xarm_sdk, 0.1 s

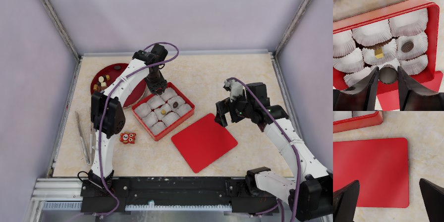R 265 -197 167, 53 46 -71, 54 -83 -14, 88. L 411 81 131, 28 -3 -96, 41 -90 15, 28. Camera -158 16 959, 49 3 -87, 1 -100 -3
right.set_servo_cartesian([265.5, -197.3, 167.0, -168.5, -43.8, 24.8])
right.set_gripper_position(841)
left.set_servo_cartesian([411.5, 80.5, 131.1, 171.4, -13.6, 26.5])
left.set_gripper_position(263)

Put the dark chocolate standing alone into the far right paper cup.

right.set_servo_cartesian([265.4, -197.2, 167.1, -168.5, -43.8, 24.8])
right.set_gripper_position(848)
left.set_servo_cartesian([393.6, 42.2, 134.3, 171.9, -12.6, 33.9])
left.set_gripper_position(159)
